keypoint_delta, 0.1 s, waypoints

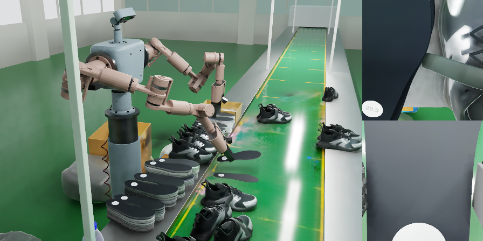R 253 835 1759, 55 82 17, 1 19 -98, 54. L 204 710 2069, -5 100 2, -35 0 -94, 81. Camera 890, 0 34 94, 100 0 0

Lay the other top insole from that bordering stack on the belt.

R510537522497506492493503501 L500500499497501498501500506
